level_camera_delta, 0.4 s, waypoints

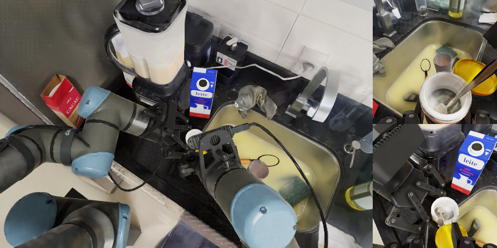R 31 560 211, -23 75 62, 94 0 34, 33. L 23 648 264, 77 63 -7, -9 0 -100, 52. Camera 939, 0 89 45, 100 0 0

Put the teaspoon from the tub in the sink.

R494522518500500500501 L500500500500500500459
